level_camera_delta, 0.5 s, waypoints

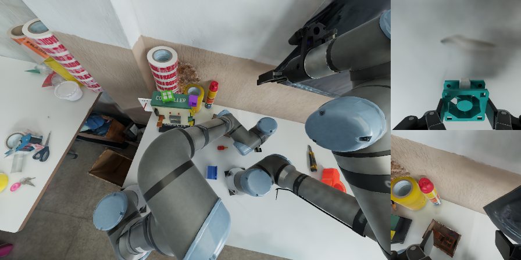R 318 337 359, -7 87 49, 99 -1 17, 87. L 437 709 204, 34 94 1, 0 -1 100, 60. Camera 762, 7 92 38, 100 -7 0

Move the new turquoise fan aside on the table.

L462350495526502438461
